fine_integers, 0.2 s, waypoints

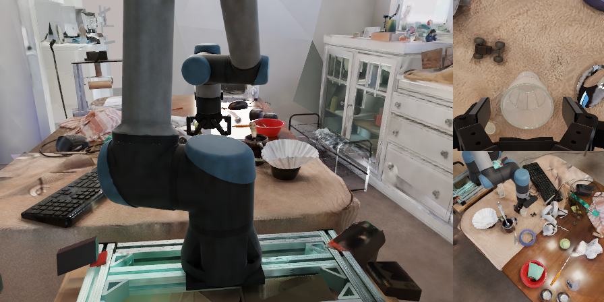R 503 -15 72, 0 0 -100, -9 -100 0, 71. Camera -559 56 440, 93 -11 -34, -12 -99 0
50304,-1458,7191,31373,-1360,17,7149

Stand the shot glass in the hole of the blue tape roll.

50157,-1516,6464,31376,-1366,-11,3152
